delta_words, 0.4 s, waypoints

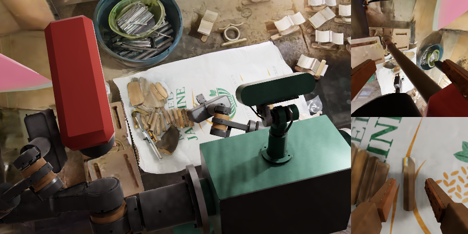R 97 1480 590, -20 91 37, 89 1 46, 30. L -308 1028 342, -6 88 48, -25 -48 84, 72. Camera 1524, 0 94 35, 100 0 0

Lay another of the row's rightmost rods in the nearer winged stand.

R down 28 near 1 tipaway 0 close 1 L right 0 tipaway 0
